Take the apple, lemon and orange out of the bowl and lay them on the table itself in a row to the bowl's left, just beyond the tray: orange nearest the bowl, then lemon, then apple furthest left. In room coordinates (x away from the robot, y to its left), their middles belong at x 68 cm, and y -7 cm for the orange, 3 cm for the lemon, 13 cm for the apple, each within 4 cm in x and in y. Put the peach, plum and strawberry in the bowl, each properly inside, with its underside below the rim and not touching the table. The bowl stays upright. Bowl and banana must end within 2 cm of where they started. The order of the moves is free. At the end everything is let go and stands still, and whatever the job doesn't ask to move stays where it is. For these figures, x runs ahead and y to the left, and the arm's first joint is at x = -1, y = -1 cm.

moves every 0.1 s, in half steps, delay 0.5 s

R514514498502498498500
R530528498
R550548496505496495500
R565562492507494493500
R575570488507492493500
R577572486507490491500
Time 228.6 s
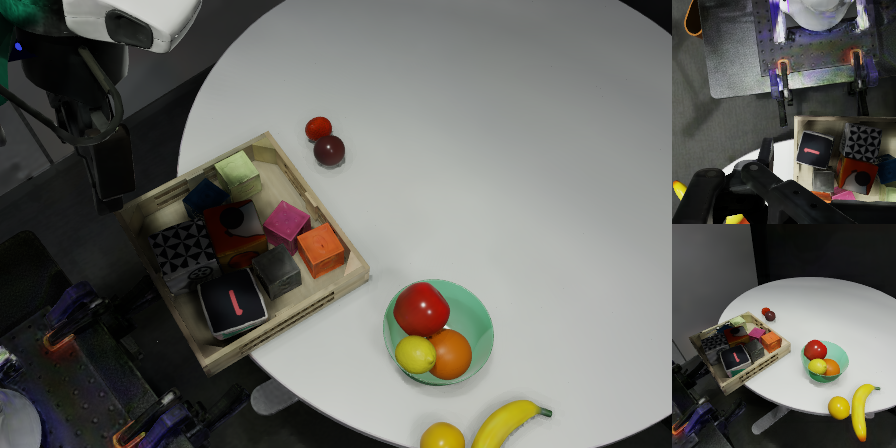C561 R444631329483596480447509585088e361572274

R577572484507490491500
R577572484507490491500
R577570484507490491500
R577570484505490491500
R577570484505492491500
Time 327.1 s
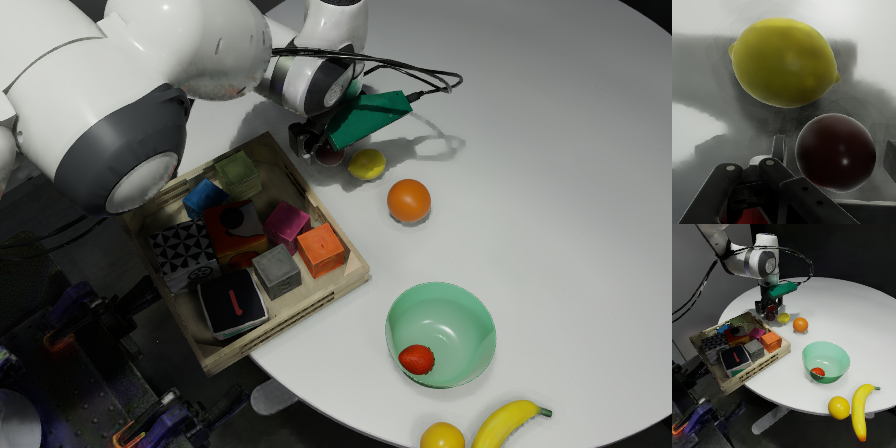C561 R494746417496600498417496444073e444610338

R502500502500500498489
hold
hold
hold
hold
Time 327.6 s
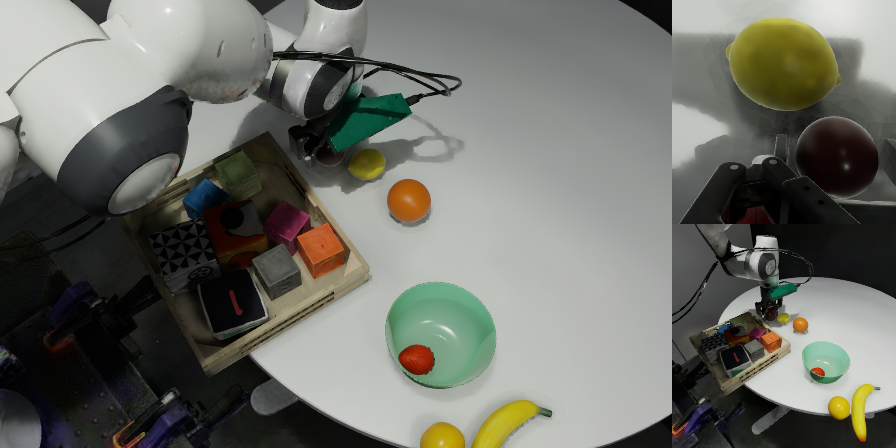C561 R494746417497600498417496444060e444611338

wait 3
R500500500500500502460
R500500500500500502460
R500500500500500502460
R498500498500500502460
R498500498500500502460
R498500498500500502460
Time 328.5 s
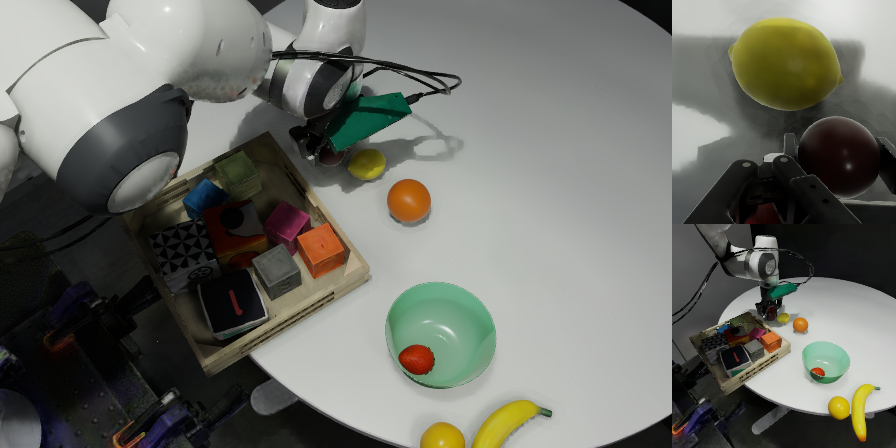C561 R495746417497600498417497444058e444611338

hold
hold
hold
hold
R500482498
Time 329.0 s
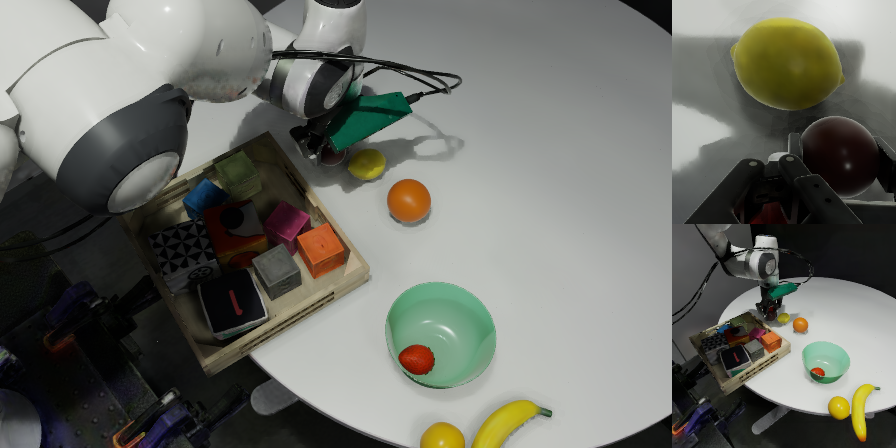C561 R495746417497600498417497445053e444610338

R499464496
R499442494
R498426488
R496420484
R493422479
R489434475
R484444472
R481460474
R477472479
R476482483
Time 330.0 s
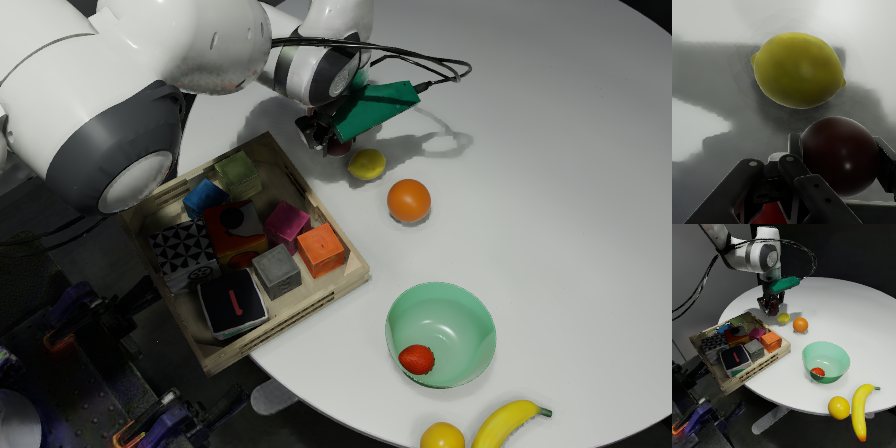C561 R498737417498600499416498445053e443607336

R476486487
R478486489
R483486490
R489488491
R495492495
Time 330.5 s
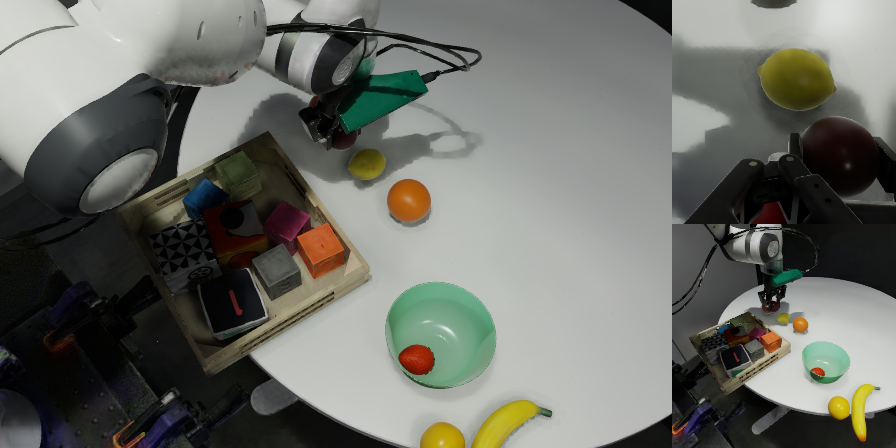C561 R499732415498600498416498445053e442603333

R498496498
hold
R502504502
R502504504
R502504504
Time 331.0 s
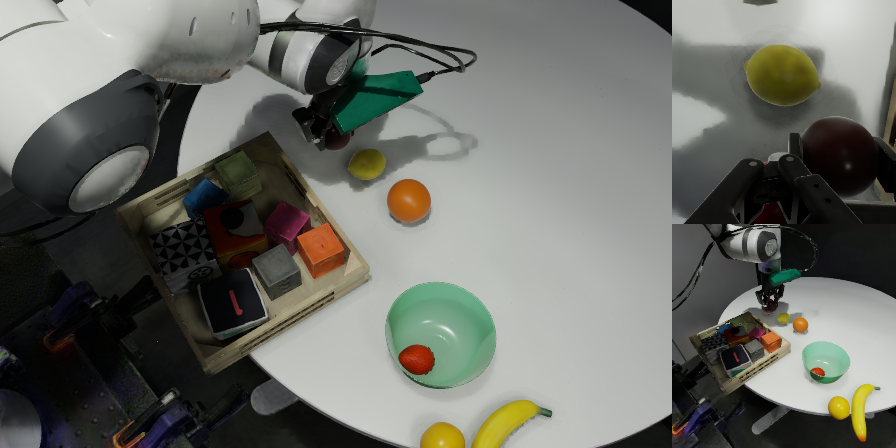C561 R496730413497600498417496445053e441601332

R502504504
R502504504
R502504504
R502504504
R502504504
R502504504
R502504504
R502502504
R504502503
R504500503
R505500505
R504500503
R502500504
hold
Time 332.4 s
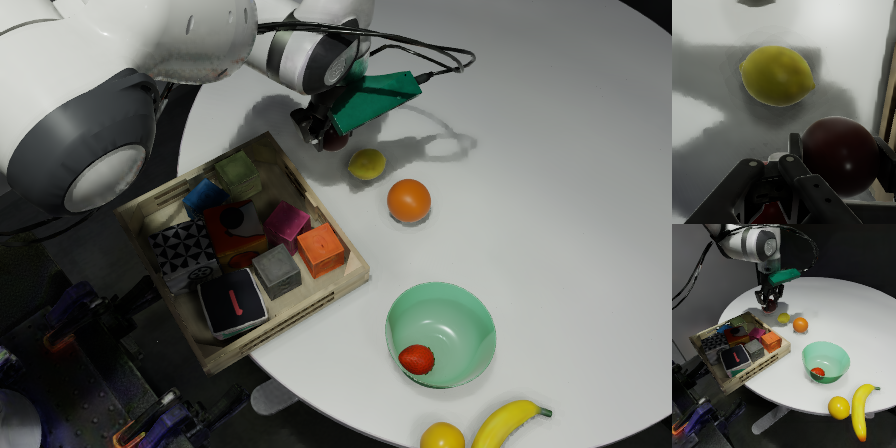C561 R496730413496600498417496444053e441600332

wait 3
R501480494
R505462489
R514444466502504500490
R519432441504508501490
R524434416506512503490
R521442398506512503490
R516456389506512503490
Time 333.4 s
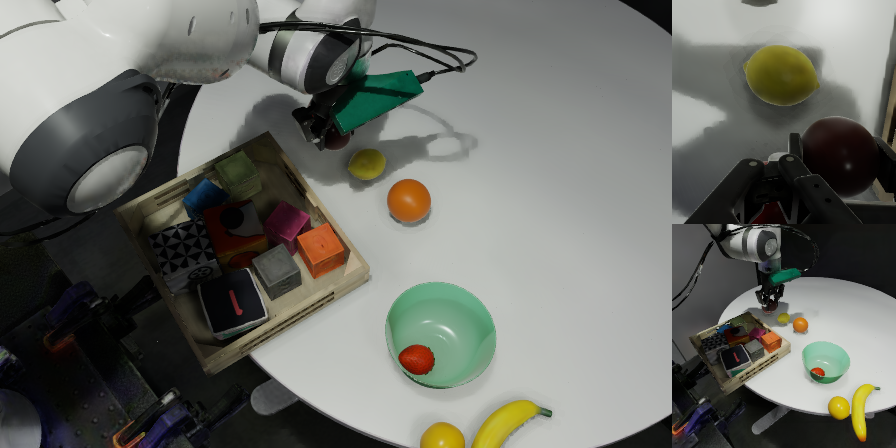C561 R497729414497600499417497445053e441599331

R512466390506512503490
R511474394508514501490
R511478398510514501490
R513480398510512499490
R513482398510512499490
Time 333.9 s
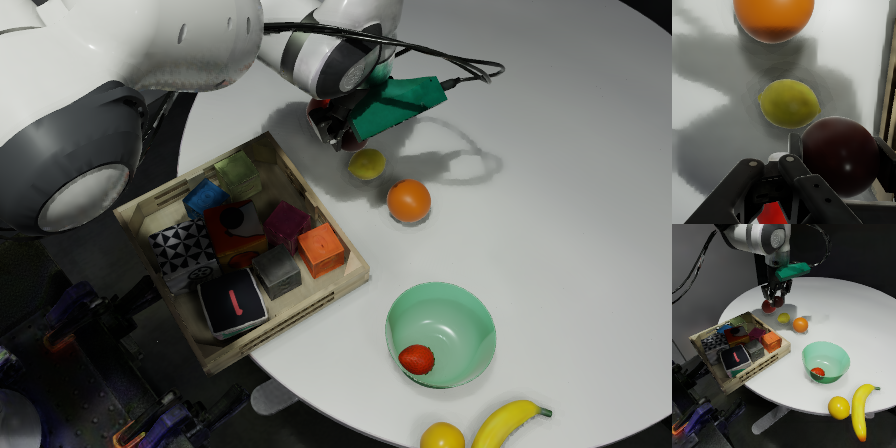C561 R505720403495600503413498451053e440594324

R515482397510512499490
R515482399510514501490
R516482401510514501490
R516480401510514499490
R516482403510512499490
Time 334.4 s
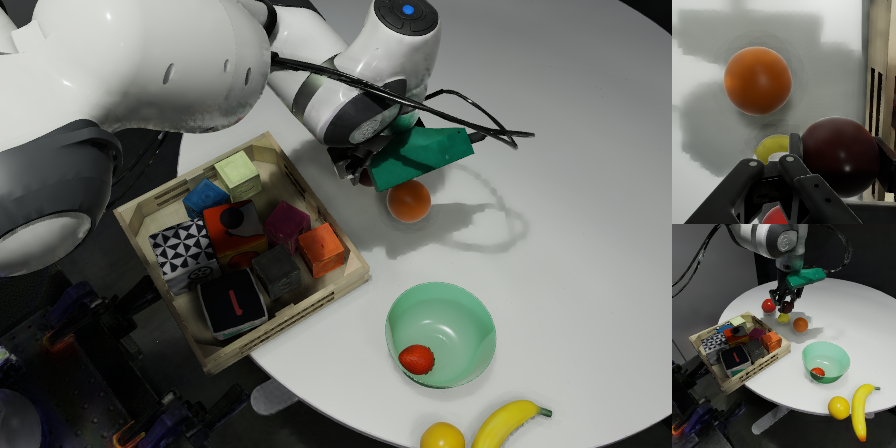C561 R512718386494599510409498459053e440589314

R516482403510512499490
R516482405508512499490
R518482405508514499490
R518484407508514499490
R516484407508514499490
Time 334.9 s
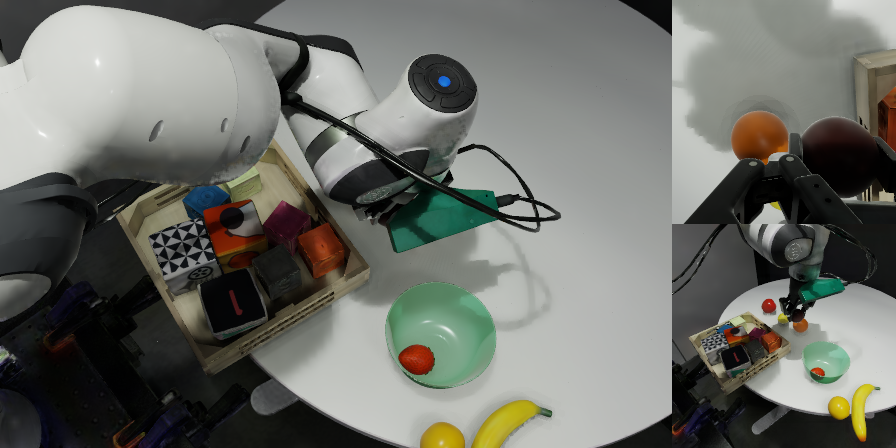C561 R519717369493598517406499467053e440586305

R516492407508514499490
R517498409508512501490
R517518415508512501490
R518536423508512501490
R515562446510512503490
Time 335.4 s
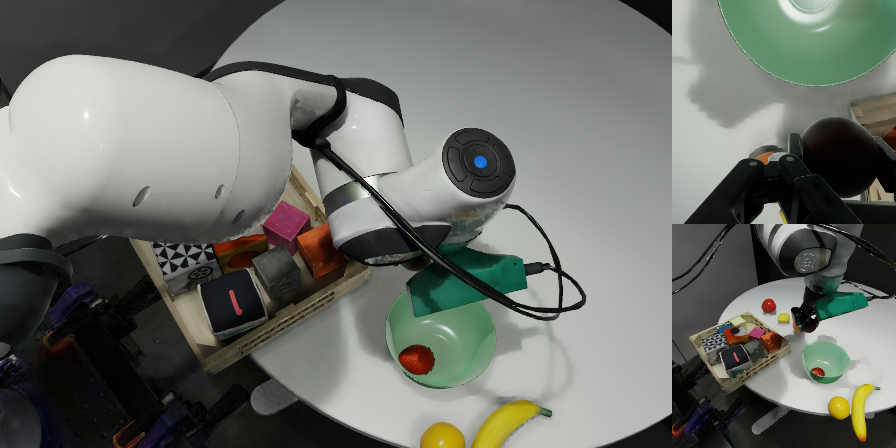C561 R526715352494597523403500476053e440585298

R520582463510514501490
R518592486510514501490
R518592500510514501490
R515568504506510499490
R513558508506508499490
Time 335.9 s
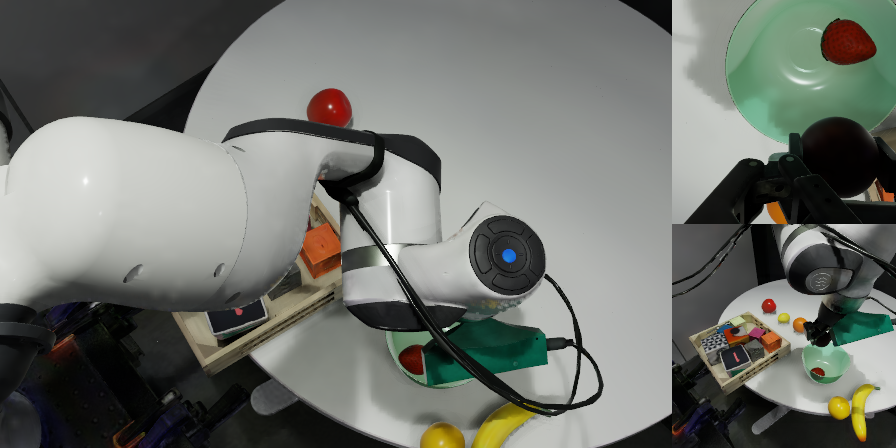C561 R531718336495596529401500484053e442587291

R513548508504506498490
R511540509504506498490
R509536511
R505532511
R506526513
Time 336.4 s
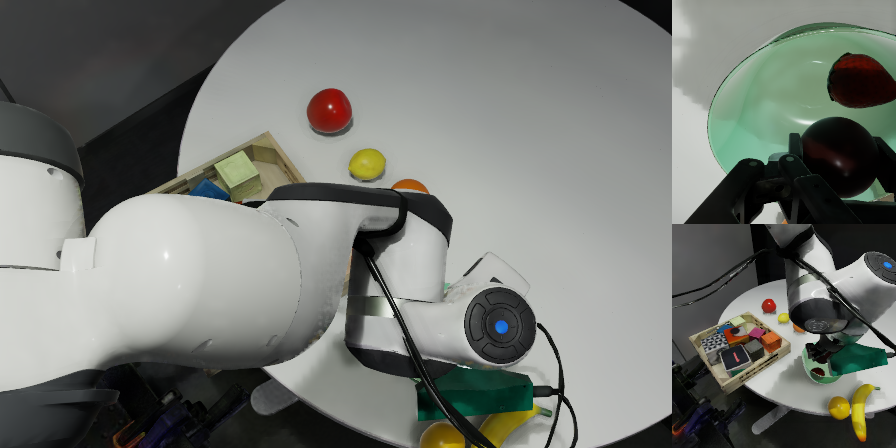C561 R532734335496594534400499492053e449595288

R505522511
R505516509
R505516507
R505516507
R503518508
